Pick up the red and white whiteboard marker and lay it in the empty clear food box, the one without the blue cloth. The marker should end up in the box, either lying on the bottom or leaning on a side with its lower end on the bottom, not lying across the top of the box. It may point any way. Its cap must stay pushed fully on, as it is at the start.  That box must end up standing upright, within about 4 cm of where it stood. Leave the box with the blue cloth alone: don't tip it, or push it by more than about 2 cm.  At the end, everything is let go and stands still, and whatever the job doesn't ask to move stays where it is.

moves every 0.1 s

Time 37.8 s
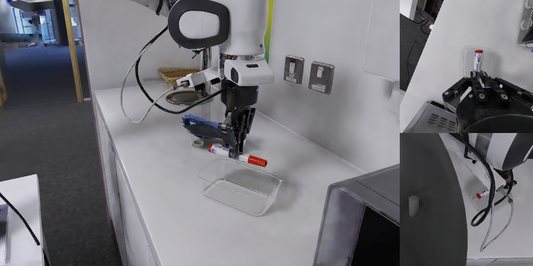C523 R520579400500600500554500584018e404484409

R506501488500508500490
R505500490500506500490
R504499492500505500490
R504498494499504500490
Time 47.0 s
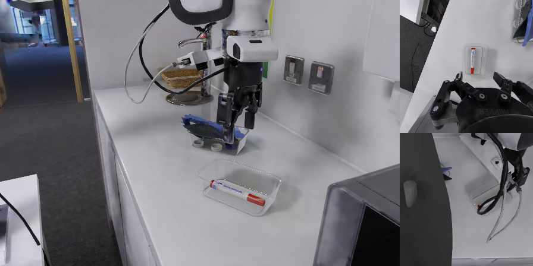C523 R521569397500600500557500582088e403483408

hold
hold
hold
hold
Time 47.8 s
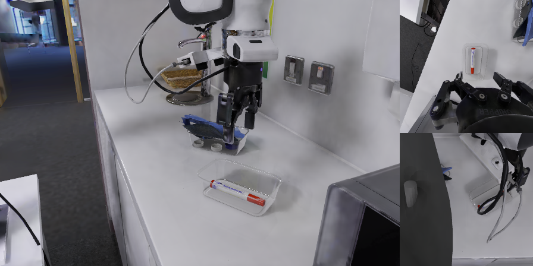C523 R521569397500600500557500582088e403483408

hold
hold
hold
hold
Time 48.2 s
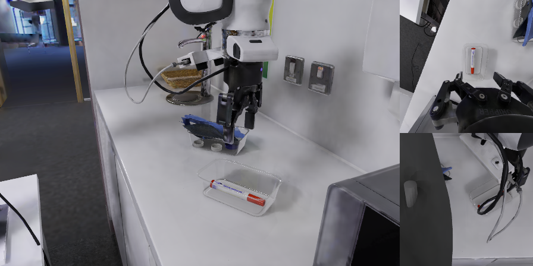C523 R521569397500600500557500582088e403483408

done
